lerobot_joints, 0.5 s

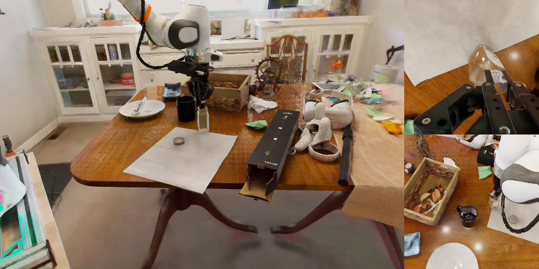R joints 13 38 -7 -96 8 135 -5, 673 80 116, -2 1 -100, -10 99 1, 15. Camera 135 -682 470, 51 72 -46, 80 -60 -4
{"j1.pos": 13.1, "j2.pos": 38.5, "j3.pos": -7.4, "j4.pos": -96.2, "j5.pos": 8.4, "j6.pos": 135.2, "j7.pos": -4.8, "grip.pos": 18}

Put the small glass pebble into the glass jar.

{"j1.pos": 12.5, "j2.pos": 38.3, "j3.pos": -7.0, "j4.pos": -95.5, "j5.pos": 7.3, "j6.pos": 135.4, "j7.pos": -4.5, "grip.pos": 0}
